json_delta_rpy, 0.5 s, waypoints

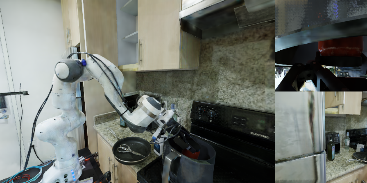R 468 -517 204, 33 -72 -61, 92 40 2, 67. Camera -48 -737 549, 62 77 -15, 78 -62 -1

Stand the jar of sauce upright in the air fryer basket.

{"arm": {"position": {"x": -3.4, "y": 6.4, "z": -3.5}, "rotation": {"roll": 0.0, "pitch": 0.6, "yaw": -0.1}, "grip": 0.32}}
